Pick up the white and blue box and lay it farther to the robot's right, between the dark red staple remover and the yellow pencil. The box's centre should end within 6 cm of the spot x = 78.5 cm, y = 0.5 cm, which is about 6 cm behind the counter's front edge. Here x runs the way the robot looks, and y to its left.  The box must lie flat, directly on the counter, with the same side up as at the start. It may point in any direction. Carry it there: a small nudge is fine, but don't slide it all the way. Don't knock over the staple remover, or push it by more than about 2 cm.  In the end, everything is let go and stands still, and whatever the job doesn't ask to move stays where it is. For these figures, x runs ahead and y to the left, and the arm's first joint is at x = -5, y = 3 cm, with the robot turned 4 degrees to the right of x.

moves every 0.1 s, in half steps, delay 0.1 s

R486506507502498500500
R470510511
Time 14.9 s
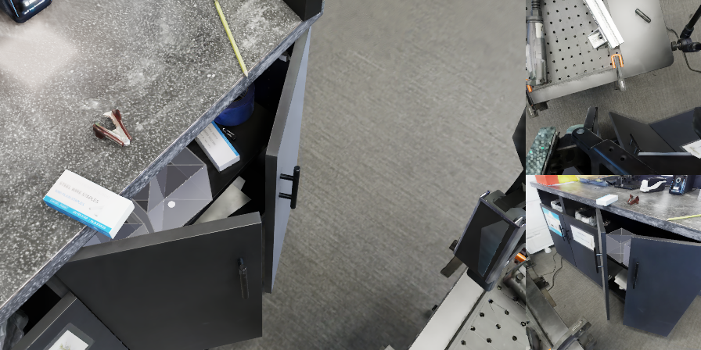C562 R555609286503596474418488444086e649525235

R434522527507494506500
R402532540509490506500
R368544552512486509500
R343552562514482510500
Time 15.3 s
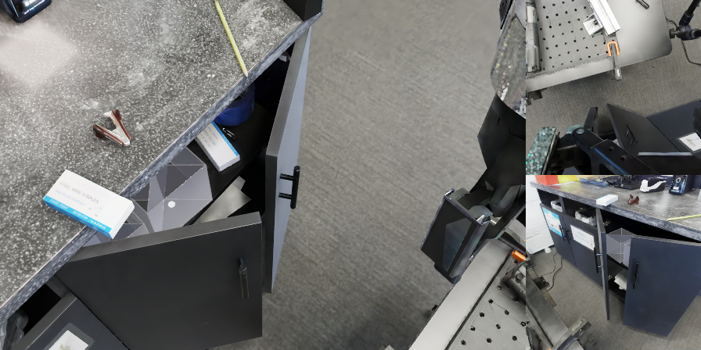C562 R548613289501597478419487443086e645523238

R328560571516478510500
R323564576518476511500
R320566577519474513500
R318568577521472514500
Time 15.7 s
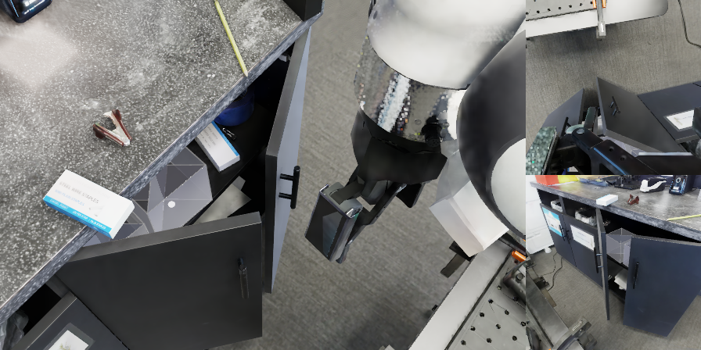C562 R525621298496599486425488435086e629522250

R320570577523470516500
R319570575525470516500
R321574575525472516500
R321576573525472516500
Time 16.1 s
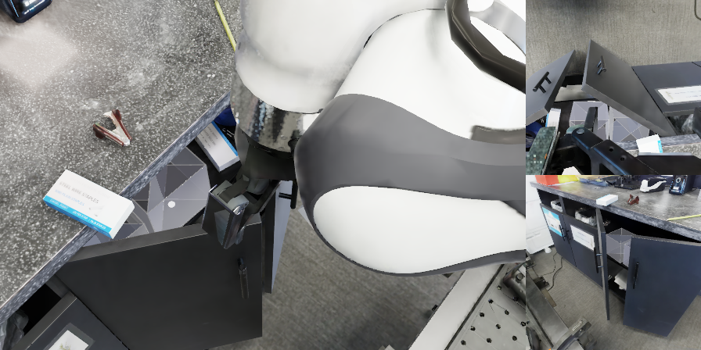C562 R498634310487599499436491423086e609527264

R321580573523474516500
R321582573521474515500
R323588574519476515500
R325592576519478515500
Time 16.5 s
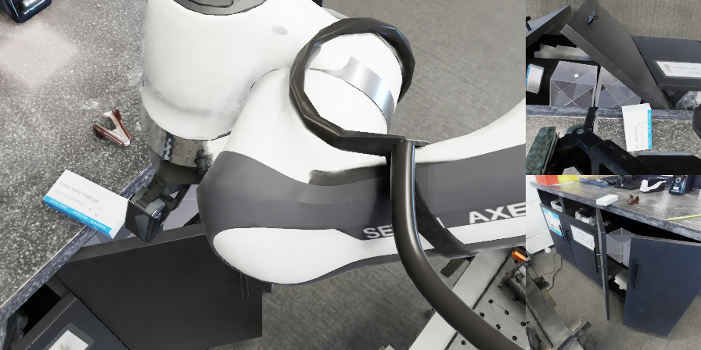C562 R478644317480598507445494417086e594535273

R338592573517482513500
R349588570518484511500
R372576559515486508500
R388564553511490507500
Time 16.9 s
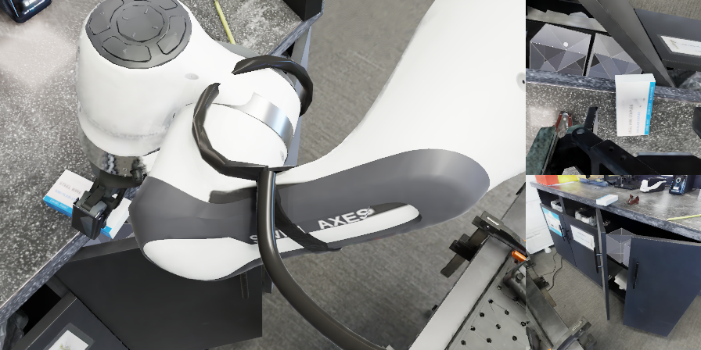C562 R458658326474596511452497412086e578551281

R413546542509492504500
R431530537507494504500
R454514528508496502500
R470502519506496499500
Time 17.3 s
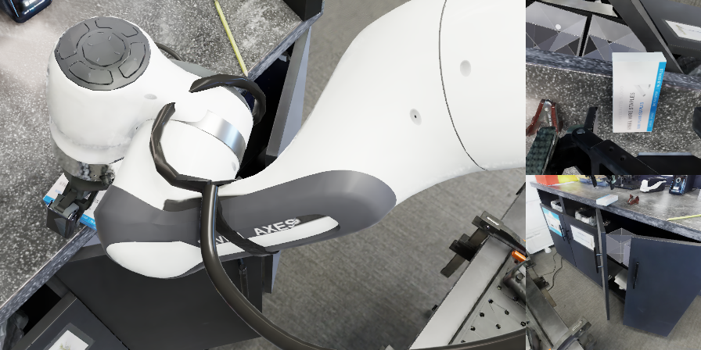C562 R446667330471595512454497411086e570563285

R482494514506496499500
R489492512507496498500
R493492511505496497500
R496494509505498497500
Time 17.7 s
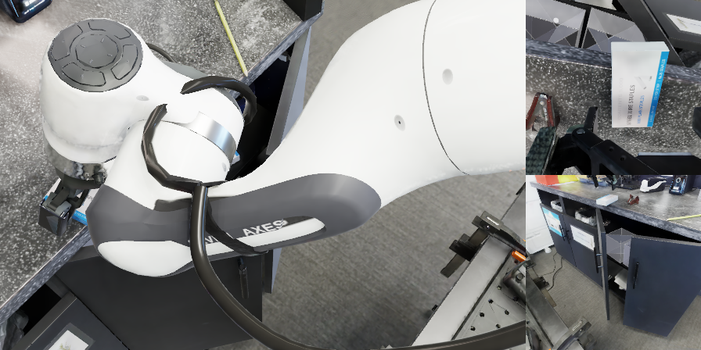C562 R444667331470594513455498411086e569566285

R498498508
R499500504
hold
hold
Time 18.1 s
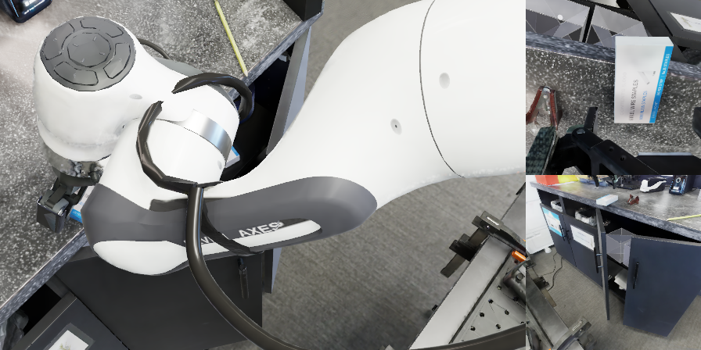C562 R444666332471595514455500411086e568566284

hold
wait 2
R501516502
R501532504500504500500
R496544507
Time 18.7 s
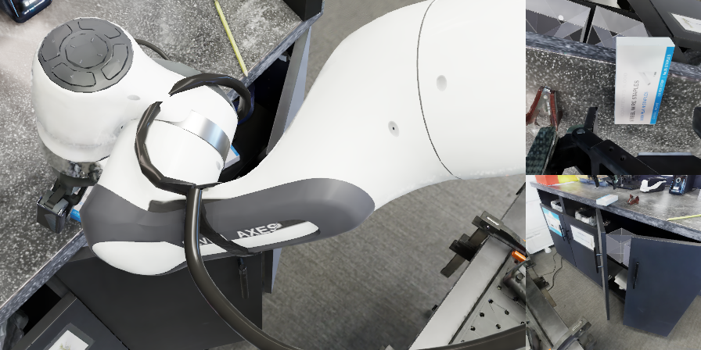C562 R444667332471595514455500411086e568567284

R490546508
R484542506
R480532505501504504500
R480526505501506504500
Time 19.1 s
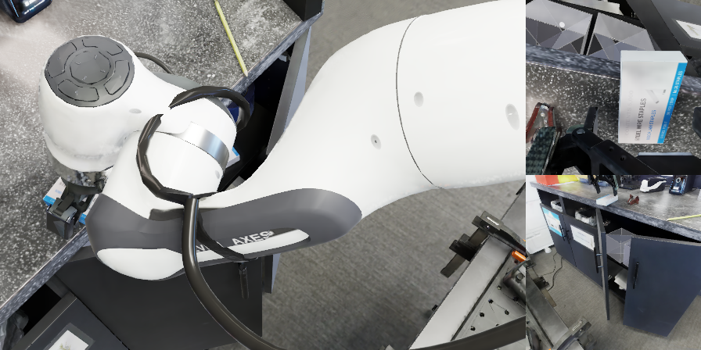C562 R445675333474595514455501411086e566571285

R480518505501506506500
R482516506501506506500
R484516506501506506500
R484516506501506506500
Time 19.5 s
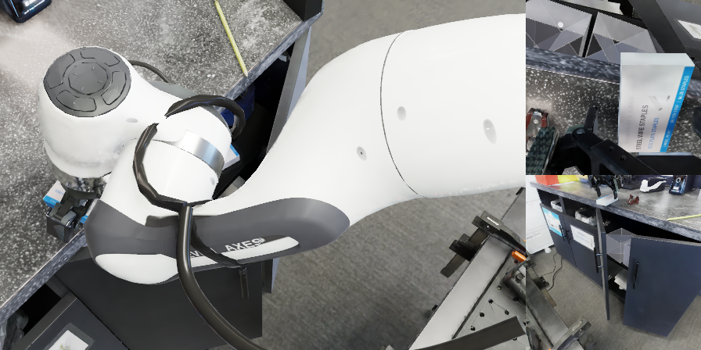C562 R443678333474595514455501411086e565574285

R484514504501506506500
R484508504501504506491
R487504503501504506491
R489500503501504506493
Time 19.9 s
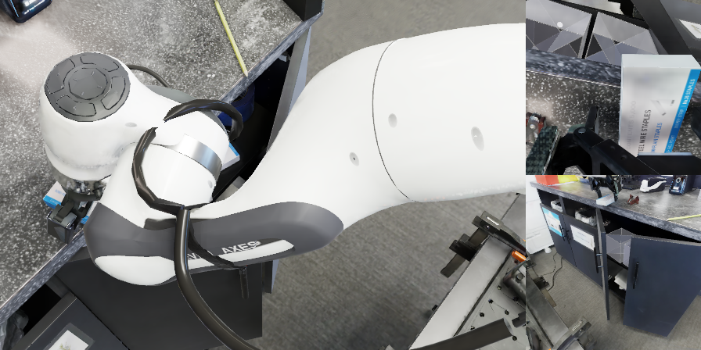C562 R443679334474595514455501411080e564576285

R491498502501504506500
R491498502501504506500
R491500502501504504500
R496502501
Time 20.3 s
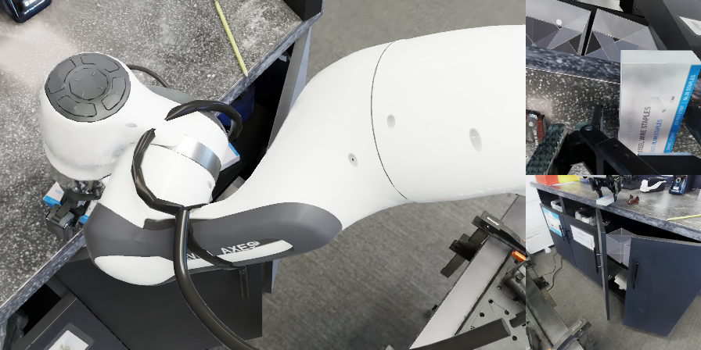C562 R442679334472595515454500411076e564576285

hold
hold
hold
R500498500500500500460
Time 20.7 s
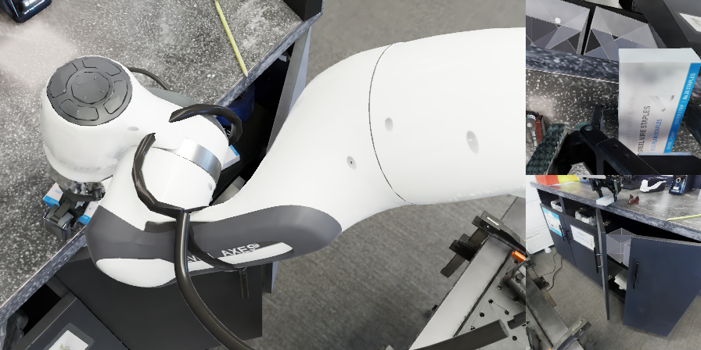C562 R441680334472595515453500412076e564577285

R500498500500500500460
R500498500500500500460
R502498500500500500460
R502500500500500500460
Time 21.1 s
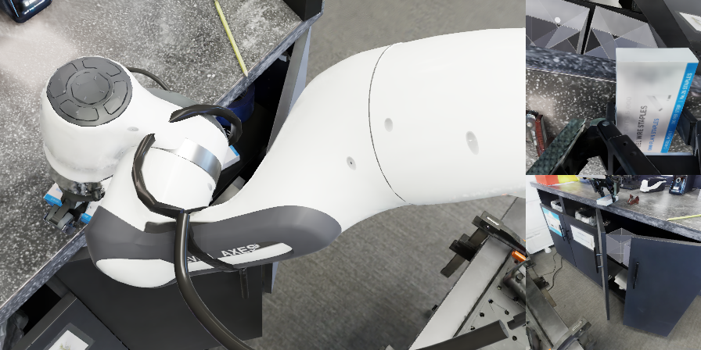C562 R441679334471595515453500412054e564577285

R502500500500500500460
R502500500500500500460
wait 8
R502488499
R502478500
R504450509
R506424518
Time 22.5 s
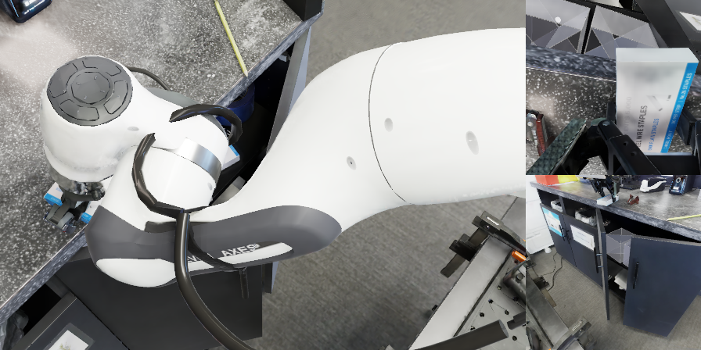C562 R441679334471595516453500412054e564576286

R520402550
R539392578
R564404607495498495490
R579420623493496494490
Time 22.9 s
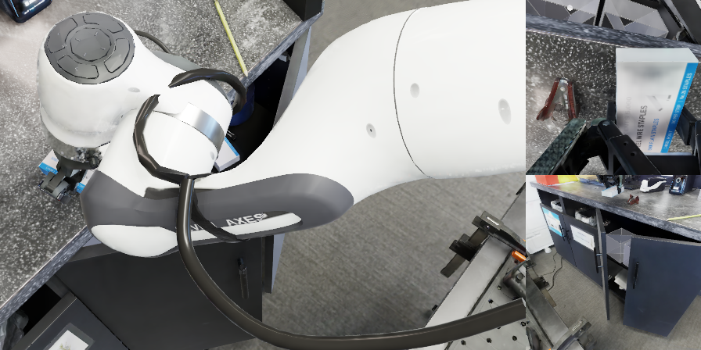C562 R443668343470594519451502413054e567572287

R588448627491494496490
R589470623490494498490
R586490610490492498490
R581504598490492498490
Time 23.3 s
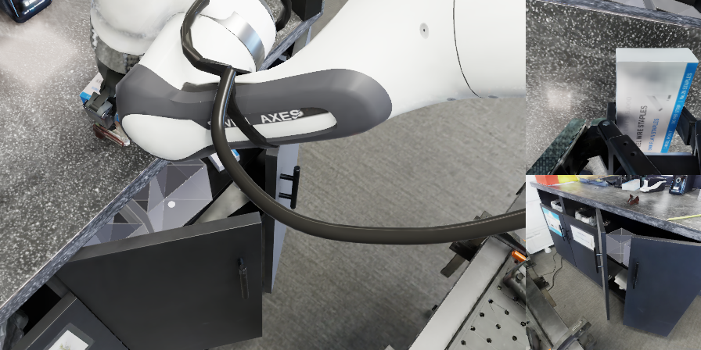C562 R456661366472594520450503413054e573569295

R568518583490492500490
R558532572489492501490
R542546554491492502490
R530556545491492502490
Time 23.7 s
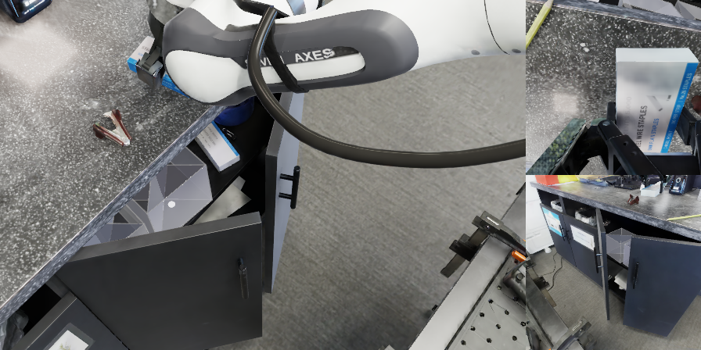C562 R469664382474595519450504413054e578570302

R511558530493492504490
R497556522494494507490
R485548513496494509490
R480540507496494509490
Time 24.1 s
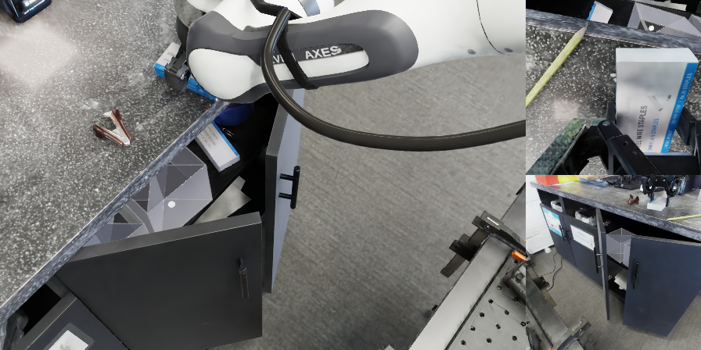C562 R475675387476595518451503413054e579575305

R478526505496494509490
R479516503496494507490
R479504503496494507490
R482502500496494507490
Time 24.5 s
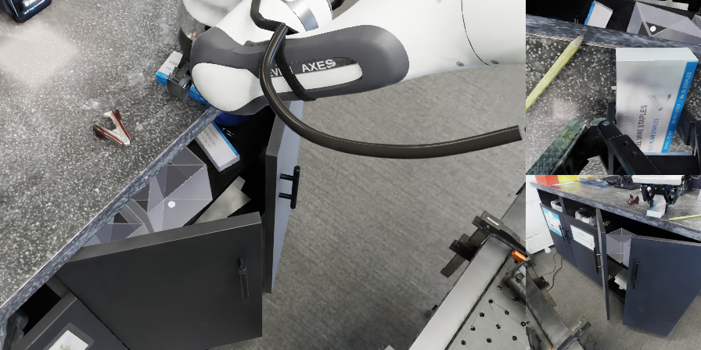C562 R475679388475595518451503413054e578578306

R484502500494494507490
R484502500494494507490
R484502500494494507490
R484502498494494507490
R488502499497496505490
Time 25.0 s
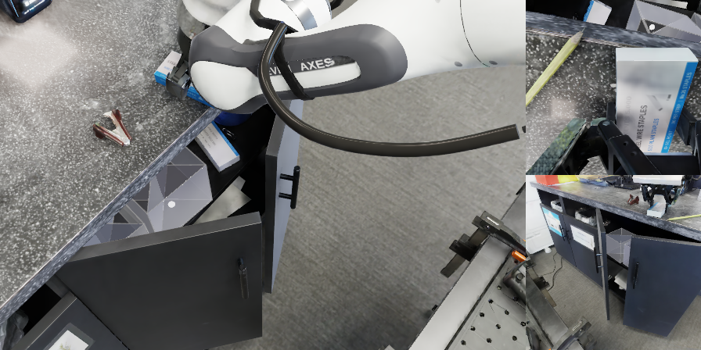C562 R474680388473595517452502413054e578579307

R492502500
R496502499
hold
hold
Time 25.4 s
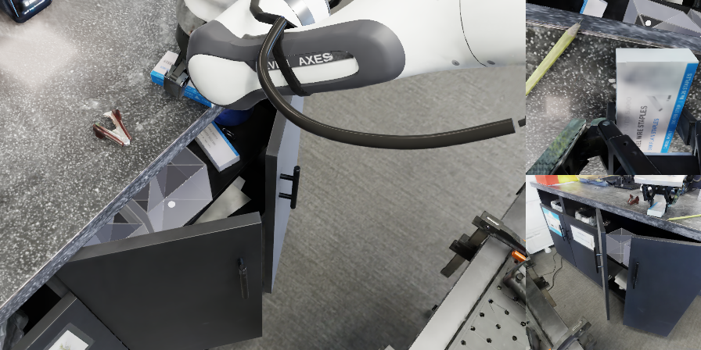C562 R473680388471594516453500412054e578580307

hold
hold
R501502496499500498517
R501502496499500498517
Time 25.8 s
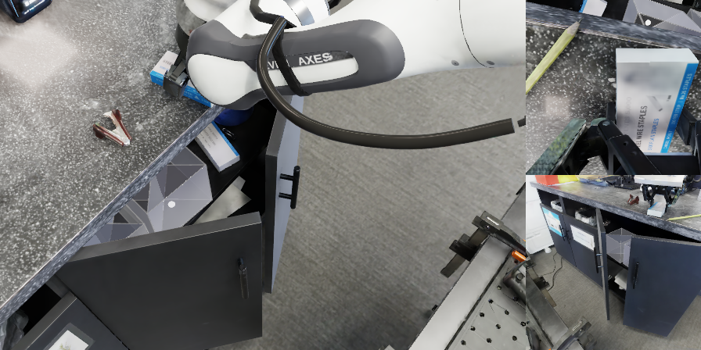C562 R473680388471594515453500412054e578581307

R501502496499500498517
R502500499500500498511
R502496500
R501492502
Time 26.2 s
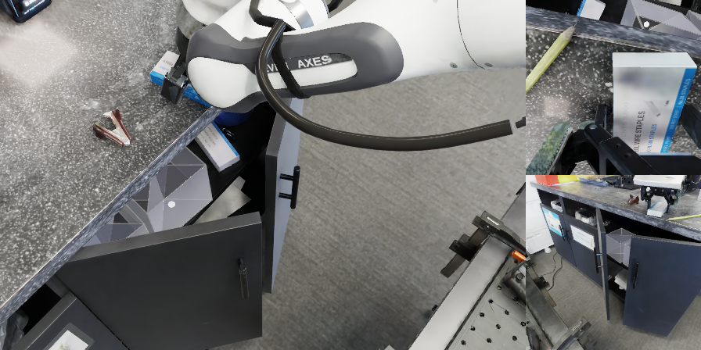C562 R472681388471595515453499412070e578581307

R501492502
R504494501
R504496499
R504498499
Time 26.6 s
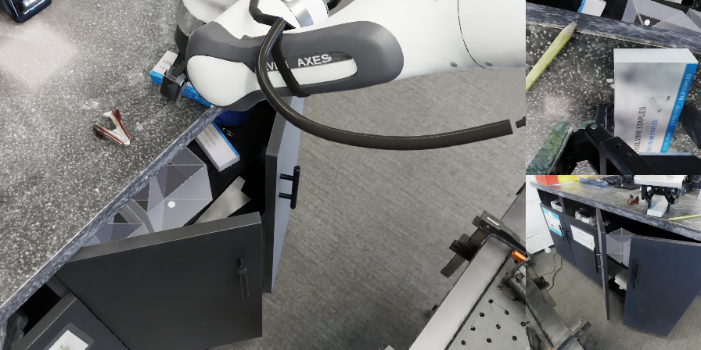C562 R472680388471594515453500412070e578581307

R504498499
R504498499
R508486500500500498505
R511476499500500498505
R518448492500500500515
R528426486500500500511
R538406479498500500510
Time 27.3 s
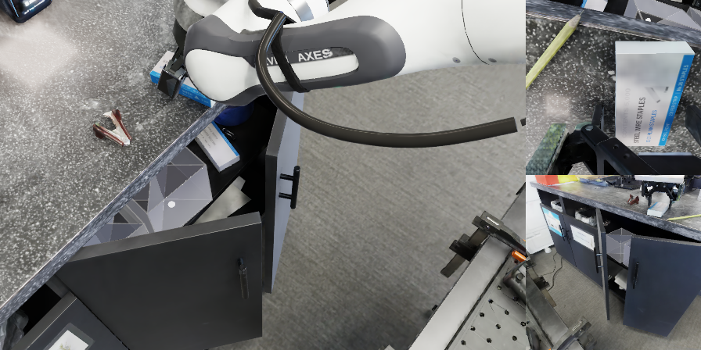C562 R472675389471594516453501412084e579577306

R550394471
R551410469
R545432468
R534464469
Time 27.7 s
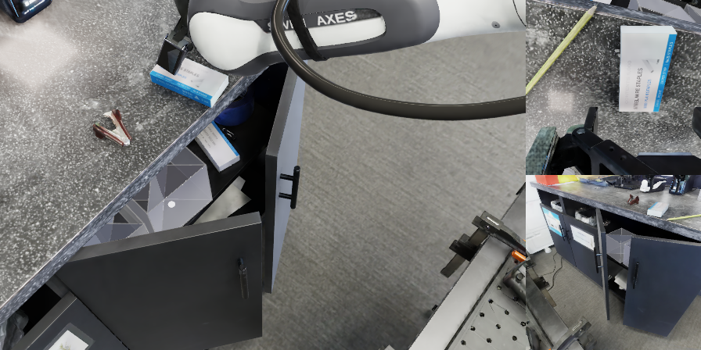C562 R476660388471594517453502412085e582567304

R524490471
R516504475
R511508480
R508506483
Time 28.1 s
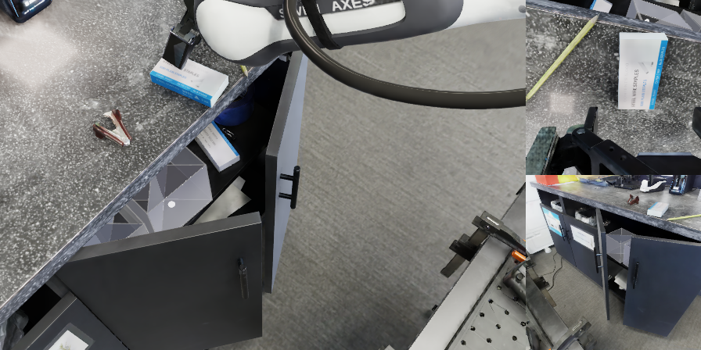C562 R478658387472595517453502412085e584563303

R507502487
R505498489
R503496495
R500496498
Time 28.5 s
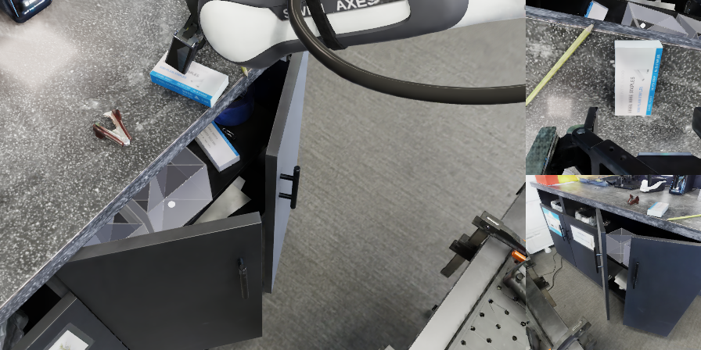C562 R479659385472595514453500412085e585562303

hold
R496502501
R495502503
R497502503
